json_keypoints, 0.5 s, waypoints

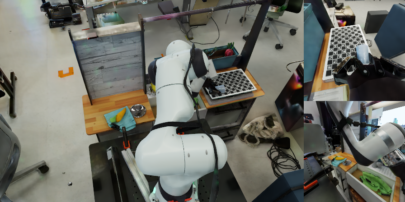R 564 -451 67, -11 -75 -65, -99 13 2, 43. Camera -274 148 1166, 60 -14 -79, -22 -98 0
{"arm": {"points": [577.1, -361.1, 145.6, 595.6, -455.1, 66.8, 533.1, -447.2, 67.9]}}

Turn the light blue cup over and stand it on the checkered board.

{"arm": {"points": [575.8, -364.2, 143.9, 574.2, -456.8, 66.8, 551.7, -453.7, 66.8]}}
